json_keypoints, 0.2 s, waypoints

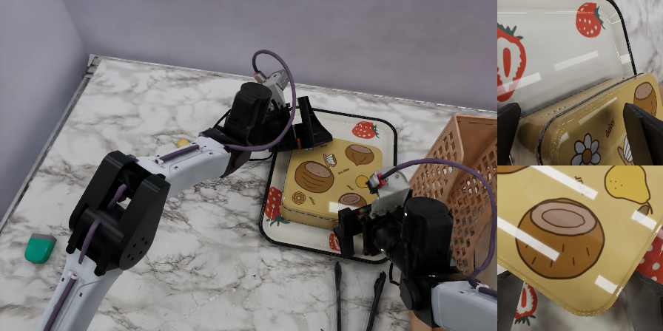R 411 -153 38, 74 45 -51, 52 -85 0, 85. L 581 -40 57, 64 -68 -36, -28 -64 71, 85. Camera 49 -7 752, 53 10 -84, 19 -98 0
{"right": {"points": [322.4, -207.0, 98.9, 383.7, -108.4, 38.4, 438.0, -198.0, 38.1]}, "left": {"points": [504.9, 41.4, 100.4, 566.6, -73.9, 94.1, 596.2, -6.4, 19.6]}}

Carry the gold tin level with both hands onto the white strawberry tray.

{"right": {"points": [330.2, -201.0, 92.6, 395.6, -98.3, 44.9, 451.8, -185.8, 46.9]}, "left": {"points": [493.7, 29.1, 87.8, 545.3, -90.9, 82.5, 578.2, -28.5, 6.3]}}
